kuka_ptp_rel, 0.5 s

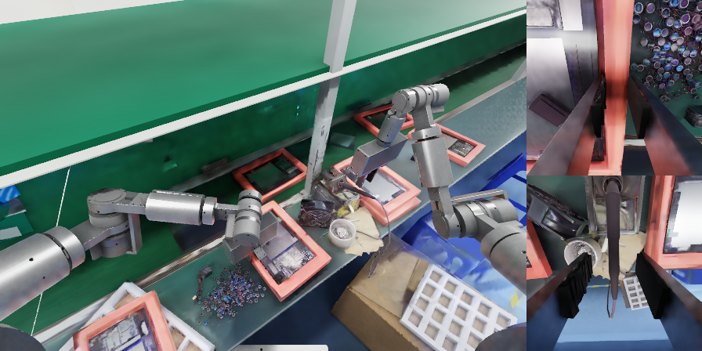R joints 154 -69 -103 -70 19 130 -13, 628 -342 229, 3 2 -100, 51 -86 0, 40. L joints 24 93 7 -69 -69 84 50, 438 29 66, 0 0 -100, -60 80 0, 18. Torso joints 64. Base. Camera 61 0 842, 69 0 -72, 0 -100 1

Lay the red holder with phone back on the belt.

R: GRIP(40.3)
L: PTP_REL {A1 2.32, A2 -11.00, A3 -7.46, A4 -10.56, A5 4.65, A6 5.61, A7 -20.61}
L: GRIP(0.0)
